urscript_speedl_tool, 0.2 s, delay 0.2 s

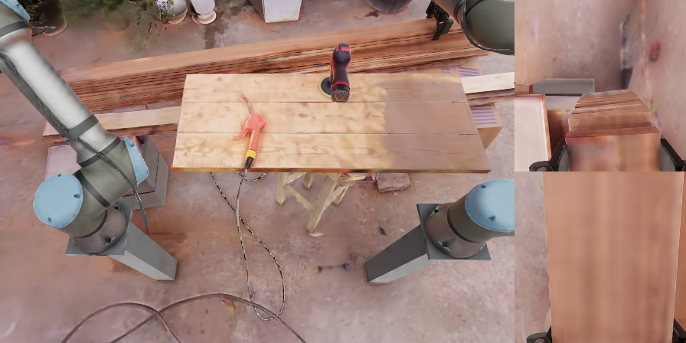R 688 930 1098, 1 100 -1, 17 -1 -99, 78. L -831 948 844, 0 100 0, -9 0 100, 74. Camera 1595, -2 89 45, 100 2 0

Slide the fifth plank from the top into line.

speedl(in_tool([0.005, -0.002, -0.002, 0.00, 0.00, 0.00]), a=5) # right
rq_move(70) # right
speedl(in_tool([-0.005, 0.000, 0.020, 0.00, 0.00, 0.00]), a=5) # left
rq_move(0) # left
